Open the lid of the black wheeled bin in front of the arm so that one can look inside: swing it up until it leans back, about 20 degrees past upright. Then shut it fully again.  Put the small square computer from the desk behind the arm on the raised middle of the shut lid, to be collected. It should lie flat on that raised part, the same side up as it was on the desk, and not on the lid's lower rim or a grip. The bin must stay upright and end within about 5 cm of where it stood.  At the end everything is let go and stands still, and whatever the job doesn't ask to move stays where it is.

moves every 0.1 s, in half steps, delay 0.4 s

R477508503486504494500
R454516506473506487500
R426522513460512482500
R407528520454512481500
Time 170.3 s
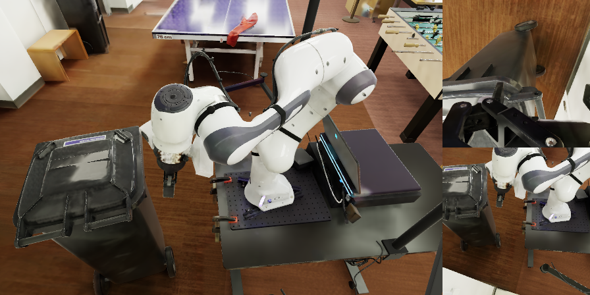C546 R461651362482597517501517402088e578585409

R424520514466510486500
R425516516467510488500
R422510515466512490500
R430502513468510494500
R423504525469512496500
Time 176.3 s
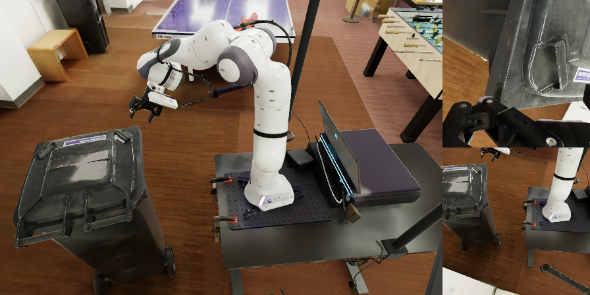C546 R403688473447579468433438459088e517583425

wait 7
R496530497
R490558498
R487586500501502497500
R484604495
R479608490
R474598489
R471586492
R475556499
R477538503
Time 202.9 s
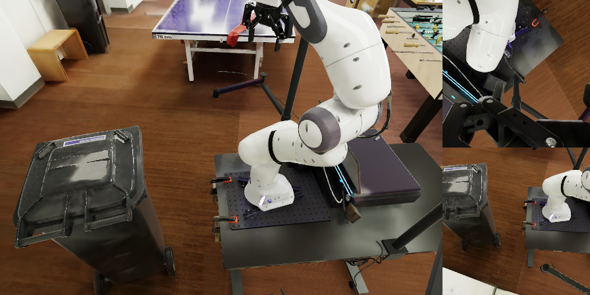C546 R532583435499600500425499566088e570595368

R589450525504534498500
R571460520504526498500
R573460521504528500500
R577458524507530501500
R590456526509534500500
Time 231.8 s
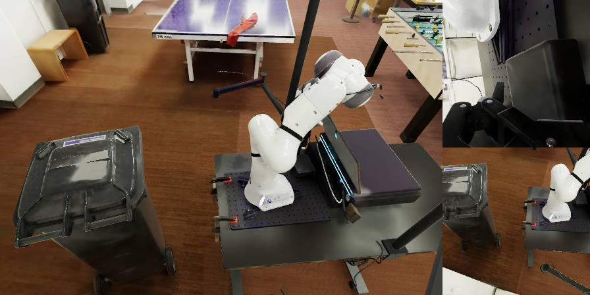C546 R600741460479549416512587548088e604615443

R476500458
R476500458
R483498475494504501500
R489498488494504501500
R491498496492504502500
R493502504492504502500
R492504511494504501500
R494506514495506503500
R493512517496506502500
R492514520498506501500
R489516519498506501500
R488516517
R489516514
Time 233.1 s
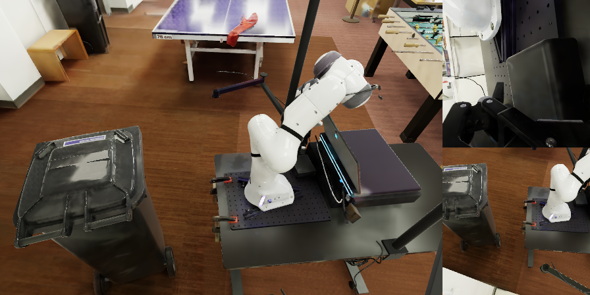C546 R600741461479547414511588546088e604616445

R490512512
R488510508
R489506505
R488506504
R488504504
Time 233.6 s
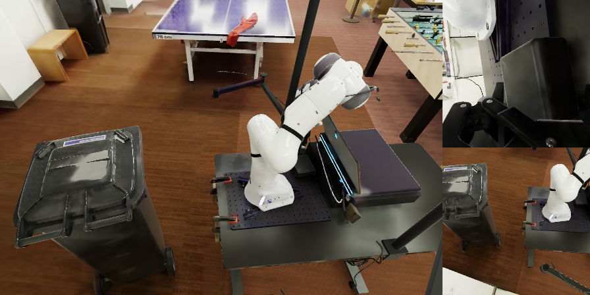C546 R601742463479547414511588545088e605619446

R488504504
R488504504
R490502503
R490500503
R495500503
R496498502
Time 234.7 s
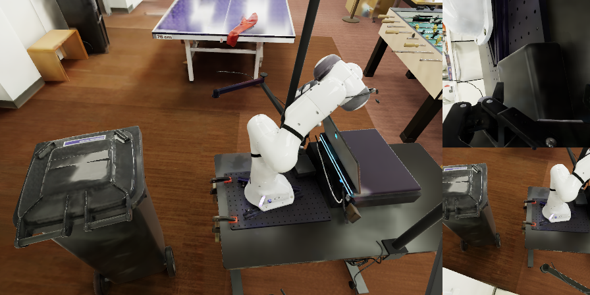C546 R599744464477546414512589544088e606621447

R504508482
R505510479
R504512482
R503514487
R504516489
R504516494
R505516493
R505518493
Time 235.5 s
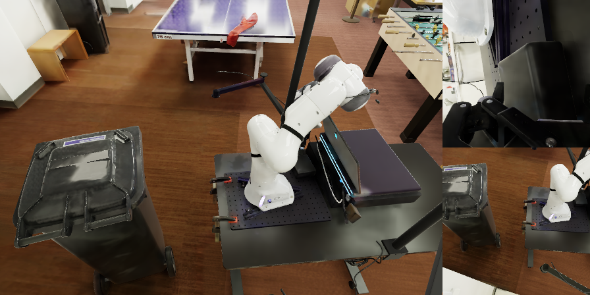C546 R600744463476545414513589543088e606621447

R505518493
R505518493
R505518493
R505518493
R505518493
R506518495
R506516495
R504512496
R504512496
R504502496
R504494496
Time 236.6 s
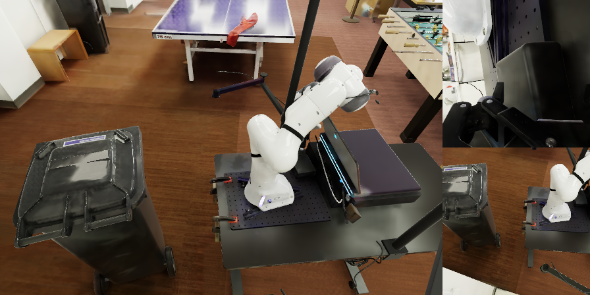C546 R599745462476544414512590543088e606622447

R504494494
R503494492
R502496486
R501496479
R498496474
R497496468
R494496462
R494496458
R494496461
R493496463
R494496470
R495498473
R497500481502498499488
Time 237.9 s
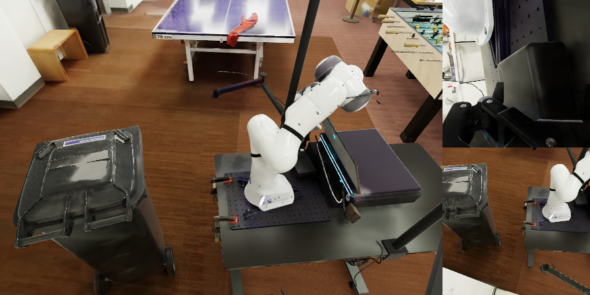C546 R599745460476544413512590542088e607621447

R499504489502498499488
R499506494502498499478
R499502494498498501487
R499502494498498501488
R498496492496498500491
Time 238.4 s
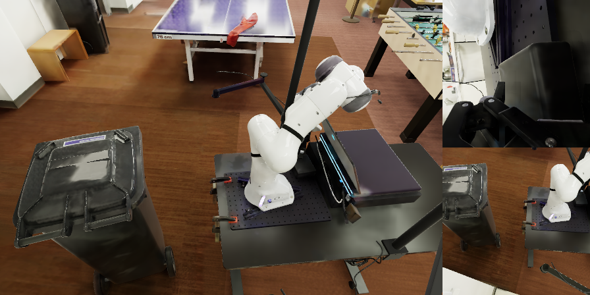C546 R599746459476545414512589543081e607621446

R499496494496500500493
R500496496496500500460
R500494496496498500460
R500494496496500500460
R500492496
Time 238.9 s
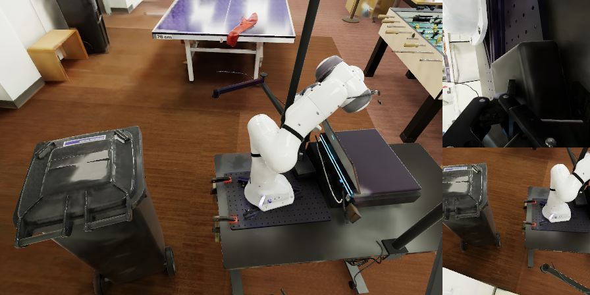C546 R599747460476546415512589545064e607621446

R500492496
R500490496
R500490496
R500490496
R500490496
R500490496
R500490496
R500490496
R500490496
R500490496
R499486494496498502490
R499480494497496504490
R498472492501494506490
R499464489503492510490
R498456487505490515490
R498448487507488519490
R501440488508486521490
R502434490510486520490
R504430494509484518490
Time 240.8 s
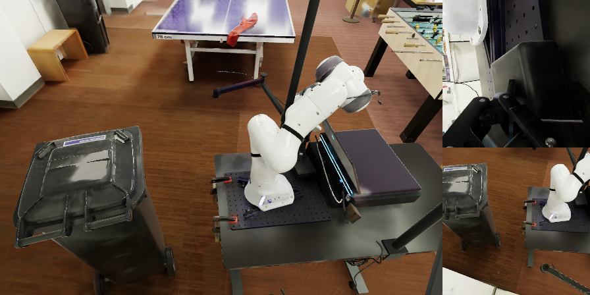C546 R599747460476546415511589545064e607621445

R504428496509484518490
R505428497508484516490
R504428500507484514490
R505434502505486511490
R503440501503490505490
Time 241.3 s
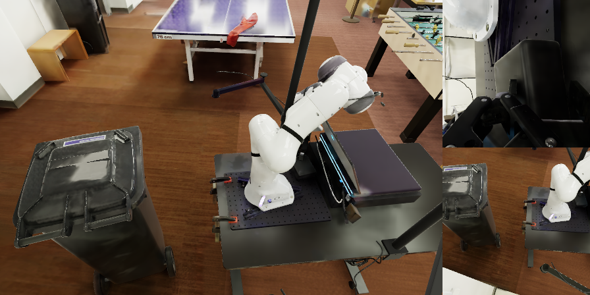C546 R599745459475548416499587549061e608619442

R502444499501492502490
R501448497501494502490
R501448497501494502490
R501448497501494502490
R501450497
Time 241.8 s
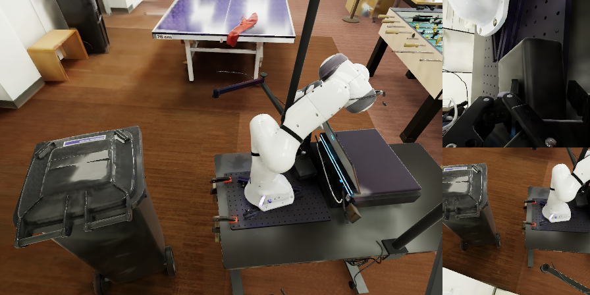C546 R599742459475549417491585553058e607616440

R503456496
R504466494
R503476492495502498460
R503486492495502498460
R502496495496502500460
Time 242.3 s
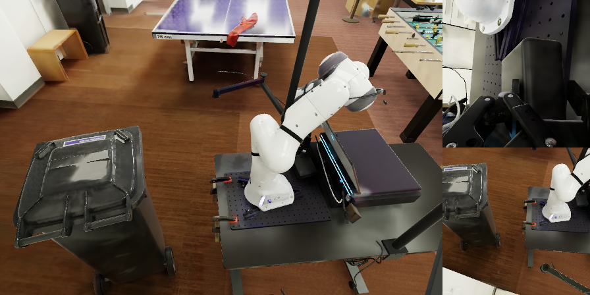C546 R599740460477550417488583554057e606615439

hold
R502504499
R501506502
R501506502
R500506504
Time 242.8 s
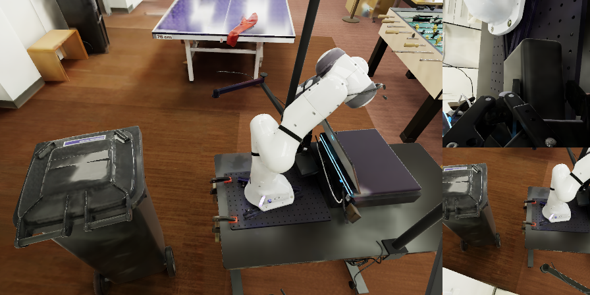C546 R599735459478550416489584553056e603611439

R500504504
R499506507500500500460
R501504506500500500460
R501504506499500498460
R501502506
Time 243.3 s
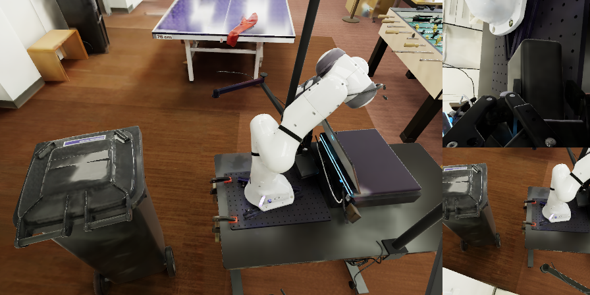C546 R599735458477549416489584552054e603611438

R503502505
hold
hold
hold
hold
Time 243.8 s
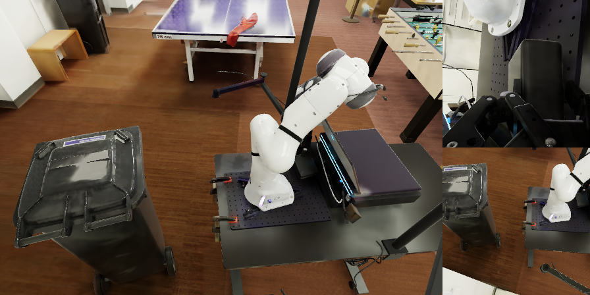C546 R599735459477549416489584553054e604611439

hold
hold
hold
hold
R502502504
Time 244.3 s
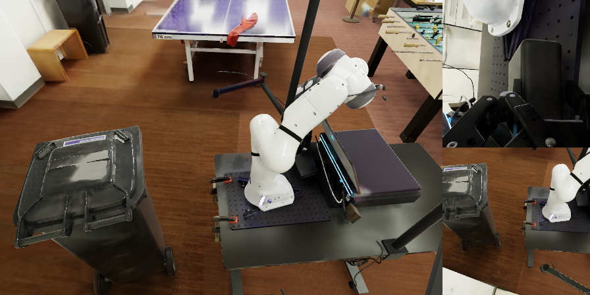C546 R599735459477549416489585552054e604612439

R504506507
R505510509
R505516511
R505518509
R504520507
R503516505
R502514504
R504512503
R503512501
R503512501
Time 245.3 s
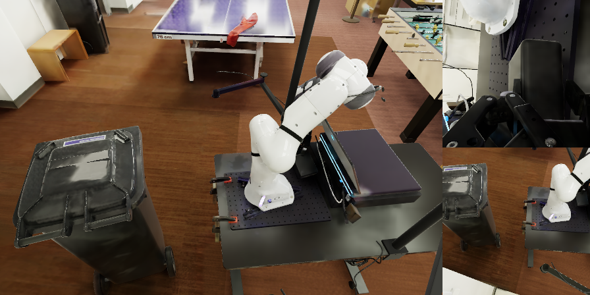C546 R599737461477548416489585552054e604614441

R503512501
R503512501
R503512501
R501512502
R501512502
R499512503
R497510504
R496510502
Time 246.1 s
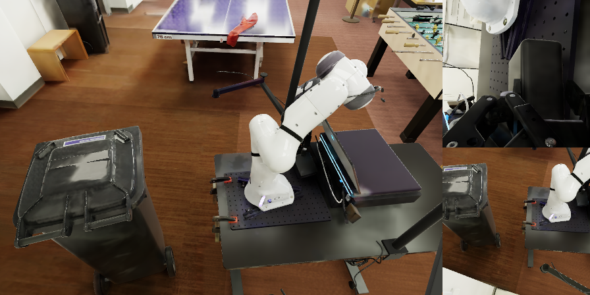C546 R600737461478548415489585551054e605614441

R496510502
R495510503
R495504494504502503514
R493498486504502503506
R492500479504502503506
R490502476
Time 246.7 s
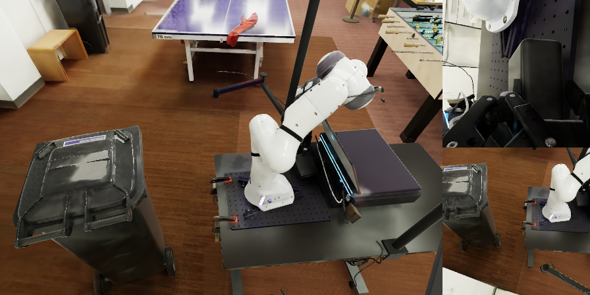C546 R600737461478548415489585551054e605614441

R491496473
R491494469
R488494463
R490494462
R490494462
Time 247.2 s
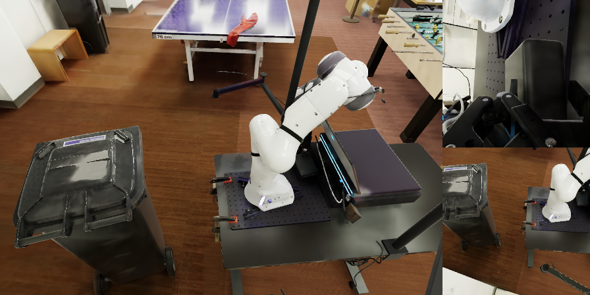C546 R600739461477550416490584553060e605615441

R491492464
R492490466
R491488469
R492488471
R493486472
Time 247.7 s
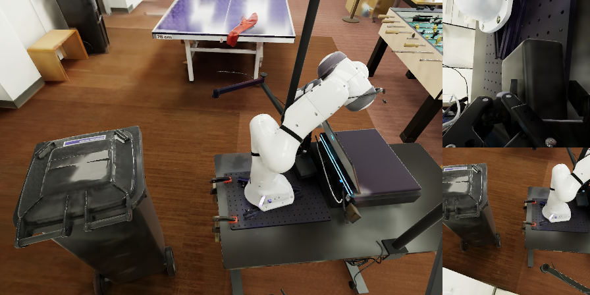C546 R600740460477550417489584553060e606615440

R494486474
R494486474
R494486476
R497486481
R500484487
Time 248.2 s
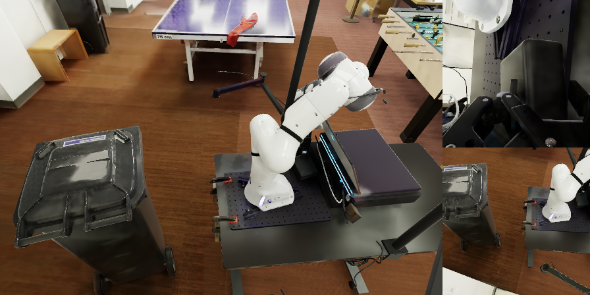C546 R599741459477550417489584553060e606615439

R502484490
R501484493
R500486496
R499490498
R497492499
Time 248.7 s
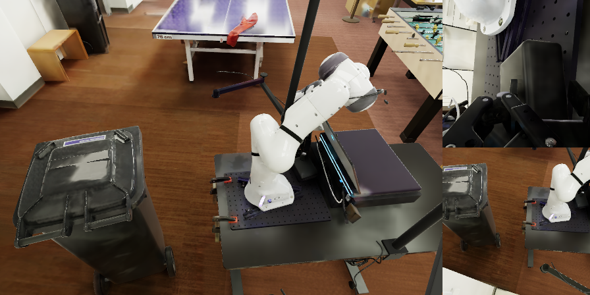C546 R598741456476549416489584553060e606614438

R498496501
hold
hold
hold
R496504504501500502460
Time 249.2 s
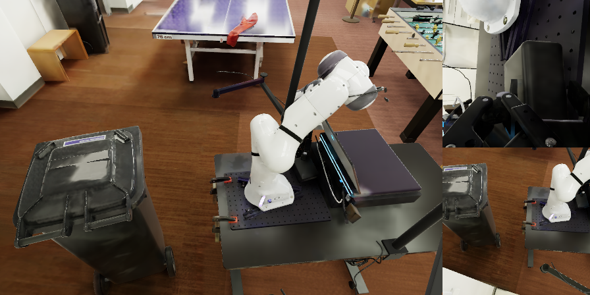C546 R599739455478549416489585552060e605613438

R496510504501500502460
R496506504501500502460
R496502504501500502460
R496494506499504498460
R497486508498506496460
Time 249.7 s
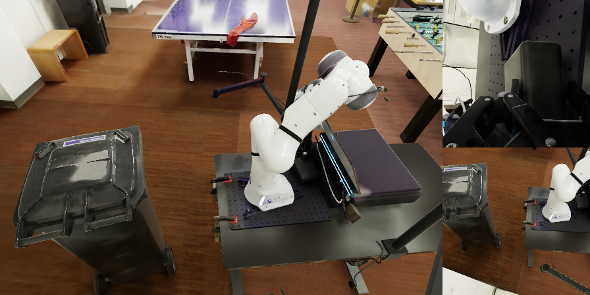C546 R599739455478549416489585552056e605612438

R499476516497512490490
R501466524495518482490
R506454538493522477490
R510448551491524473490
R512450554493520477490
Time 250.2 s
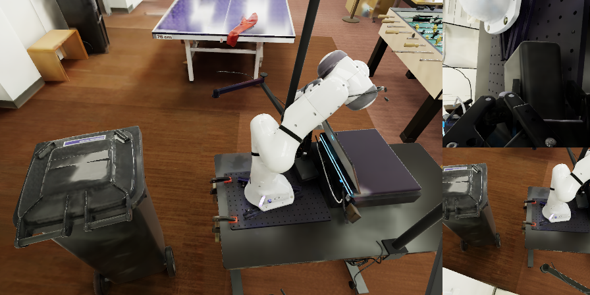C546 R599739455477549416490585552055e605612438

R513454552491514482490
R509458545491510487490
R506462539489508488490
R507464537490508489490
R506466535490508489490
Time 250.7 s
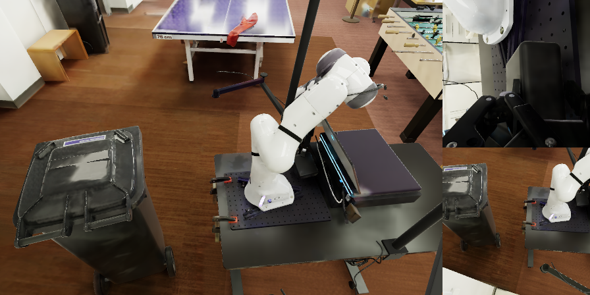C546 R599736459473551419506585552055e603610438

R506468530491508491490
R506470526490506494490
R504474521491504496490
R505476518492502497490
R502476517492502497490
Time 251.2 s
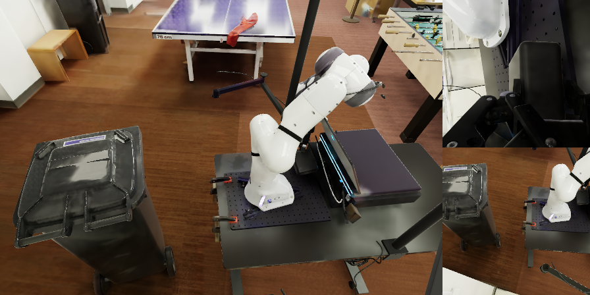C546 R600733463472552419513585550054e602610439

R502476517492502497490
R504480516493502499490
R504488512
R503496505
hold
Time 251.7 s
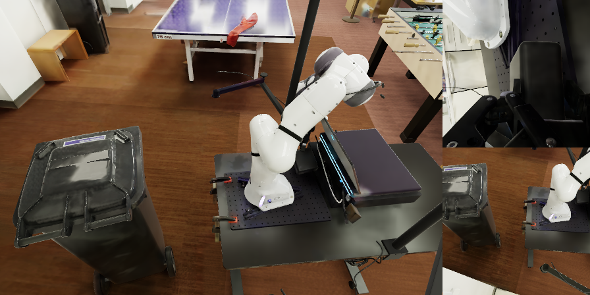C546 R601732464472551419515586549053e602610440

R500504496
R498504496
R497504499
R497504499
hold
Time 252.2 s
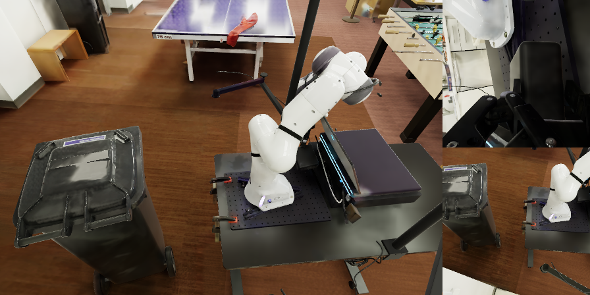C546 R601729466472549418516587547053e601610442

hold
hold
hold
hold
hold
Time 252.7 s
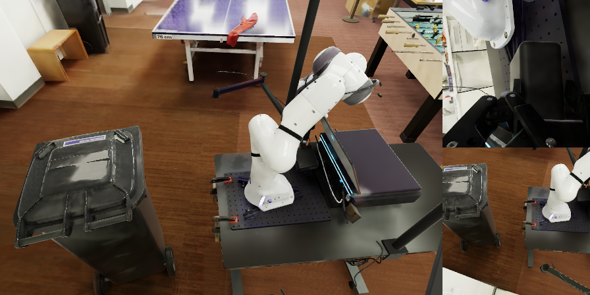C546 R601730466471549418516587546053e601611442

hold
hold
hold
hold
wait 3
R499498503503498501490
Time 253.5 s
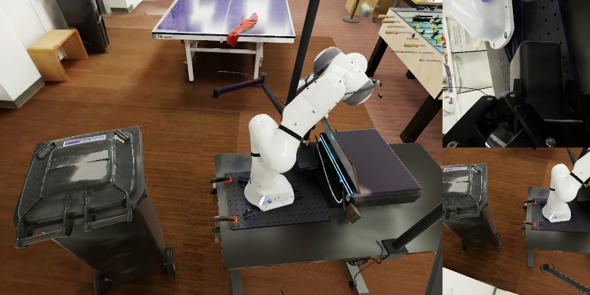C546 R601730466471549418516587546053e602611442

R499496507506498504490
R499494512511498508490
R499494516515498512490
R499496521522498516490
R499496525525498519490
R499498530529496521490
R499498530529496521490
R497498530531496520490
R497500530531496520490
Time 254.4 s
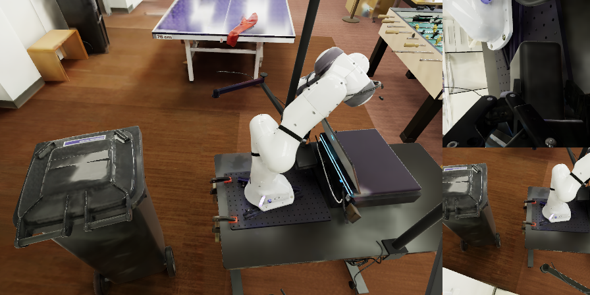C546 R600729468469552421511585551053e602610439

R497504530531496520490
R496506527527496518490
R496514522522496513490
R495522516519498511490
R493528513513498507490
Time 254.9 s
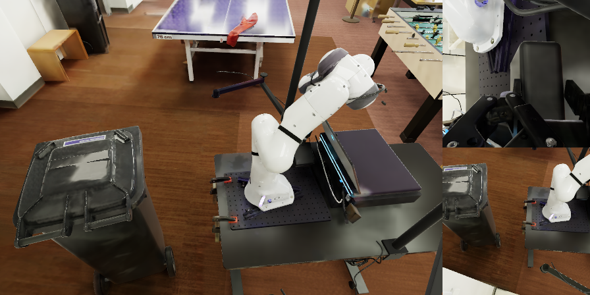C546 R600729473463559429500577564053e604610435

R491532509510500506490
R492530506508500503490
R497530504508500503490
R502530504507498501490
R503524501
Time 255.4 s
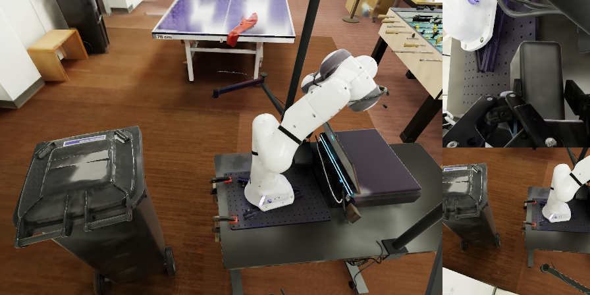C546 R600731476459563434494571571053e605610433

R505524502
R505524502
R508522503505496497490
R508520503505496497490
R508518503505496497490
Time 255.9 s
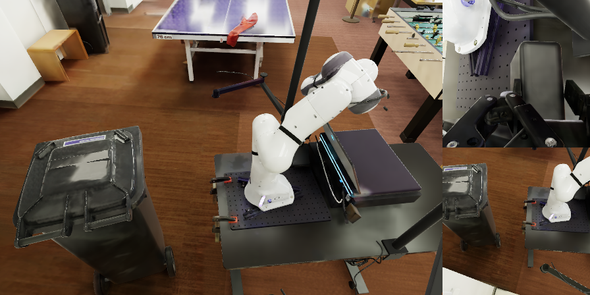C546 R599734477457563435493570572053e606612434

R508518503505496497490
R508518503505496497490
R508518503505496497490
R508518503505496497490
R508516503505496497490
R510516502505496497490
R510516502505498497490
R510516502505498497490
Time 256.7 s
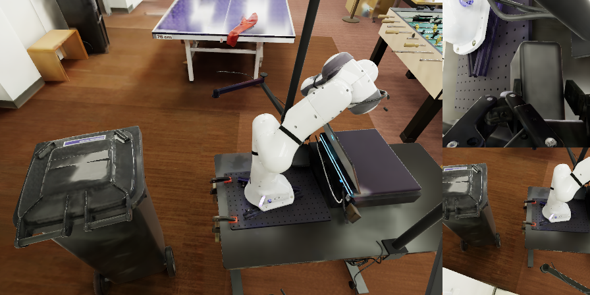C546 R599735477457563435493569572053e607613434

R510516502505498497490
R505512497505498497490
R498506492505498497490
R497506490505498497490
R497508486
R495510482504498500514
R495512478504500500505
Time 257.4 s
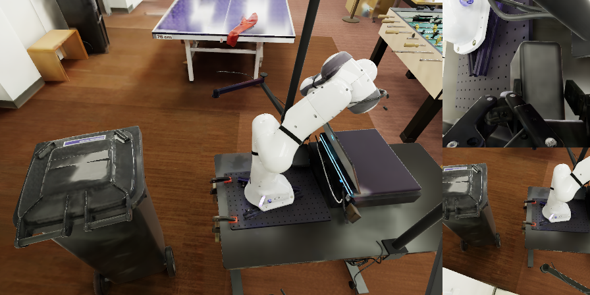C546 R598735477458563434493570571053e606612434

R494514474503500501508
R492512471
R493504468
R492504466
R490504462
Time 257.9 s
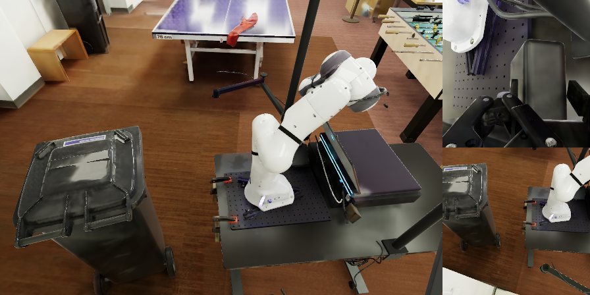C546 R598735476459564435493569572059e605611434

R488504463
R488502463
R490500467
R491498469
R493496472
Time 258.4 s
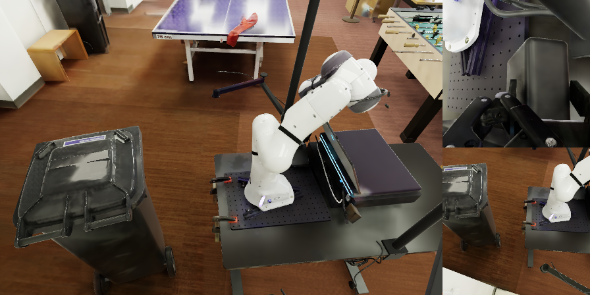C546 R598738475459566437493567574061e606611433

R492494475
R492494475
R492494475
R494494479
R495494485
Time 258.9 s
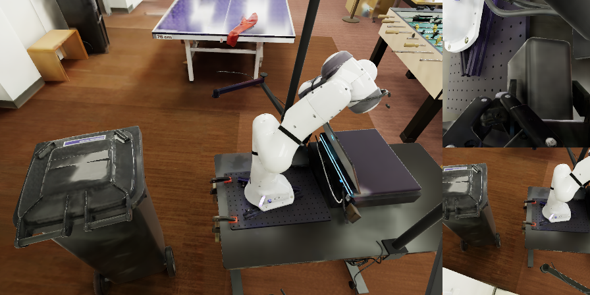C546 R597739474459565437493567574061e606611432

R496494493
R498496501
R498496505
R499498507
R499498507
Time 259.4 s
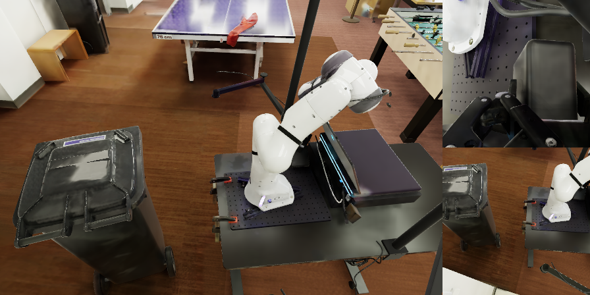C546 R596738471459564436493568573061e605610431

R499498507
R499498507
R499498507
R499498507
R500500504
R500500504
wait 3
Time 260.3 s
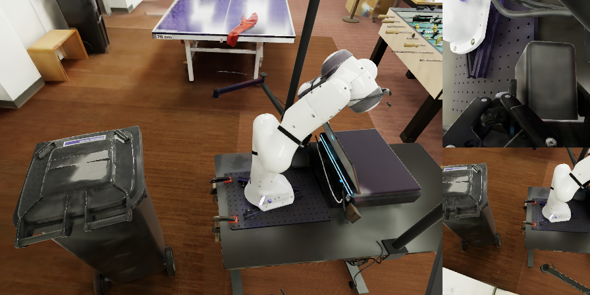C546 R596738470459564435493568573061e605609431

hold
R502502504
R502502504
R502502504501500502460
R502502504501500502460
R500502500501500502460
R499502498501500502460
R499502498500500500460
R499502498500500500460
hold
